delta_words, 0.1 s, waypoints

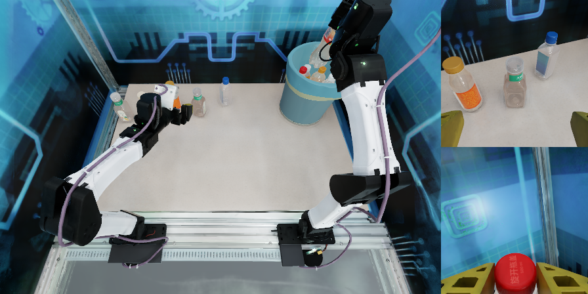R 347 286 582, 44 -6 90, 89 18 -42, 28. L -162 600 534, 29 38 88, 95 1 -32, 80. Camera 852, 0 86 50, 100 1 0

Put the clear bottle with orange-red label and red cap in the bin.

R right 30 down 90 away 80 tipnear 14 ccw 13 tipright 5 close 28 L up 1 tipaway 0 open 1
